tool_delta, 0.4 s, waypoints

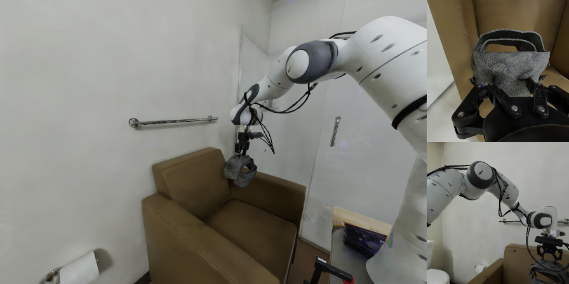R 194 281 870, -5 100 2, -69 -3 -72, 66. Camera 396, 0 21 98, 100 -2 0

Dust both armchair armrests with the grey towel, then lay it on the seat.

R506566520504504499464
